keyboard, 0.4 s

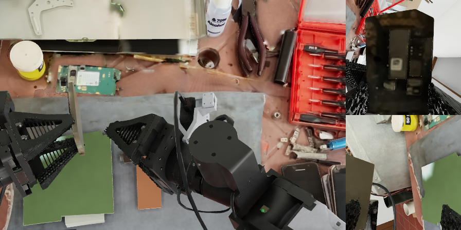R -10 723 177, -78 48 41, 42 88 -22, 79. L -87 677 176, 89 6 46, -10 -94 32, 56. Camera 872, 7 95 29, 100 -8 0

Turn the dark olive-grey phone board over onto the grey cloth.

R> a11 r13 w23 k6 q1 j9 x1 L> x41
